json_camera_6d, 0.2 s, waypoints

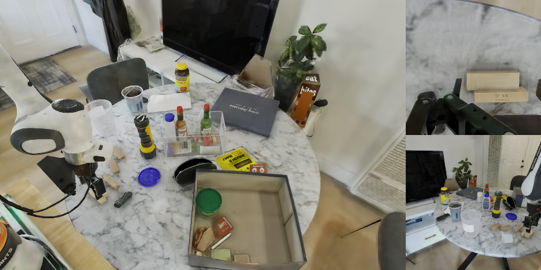R -383 192 779, -13 78 61, -78 -46 43, 88. Camera 743, 2 -71 -71
{"arm": {"position": [-0.383, 0.192, 0.779], "rotation": [-0.617, 0.420, -0.665, -0.777, -0.461, 0.429], "gripper": 0.088}}

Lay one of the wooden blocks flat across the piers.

{"arm": {"position": [-0.382, 0.206, 0.792], "rotation": [-0.598, 0.436, -0.673, -0.793, -0.444, 0.417], "gripper": 0.087}}
